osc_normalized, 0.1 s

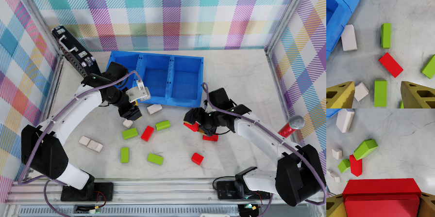R 234 -114 117, 21 58 -79, -28 -74 -62, 63. L 280 104 173, 11 -46 -88, -94 -34 7, 49. Camera -165 -12 950, 50 1 -87, -1 -100 -2

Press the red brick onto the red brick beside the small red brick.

[-0.009, -0.052, -0.031, -0.110, 0.020, 0.031, 0.54, 0.017, 0.005, -0.010, 0.106, 0.014, -0.012, -0.02]
